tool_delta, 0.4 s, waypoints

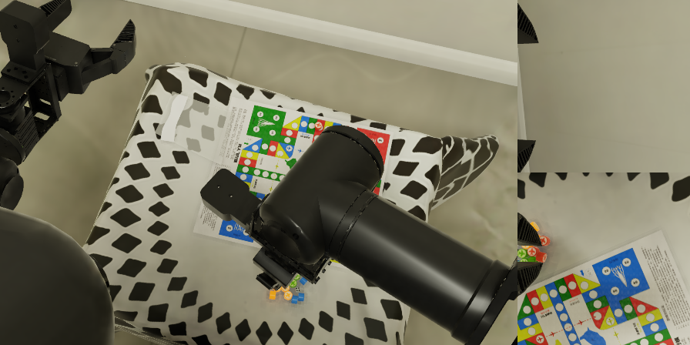R 34 927 209, -3 100 3, 61 0 79, 17. L -219 784 554, 37 27 89, 92 0 -39, 94. Camera 967, 0 93 36, 100 0 0

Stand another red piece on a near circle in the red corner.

R494483502500496492501
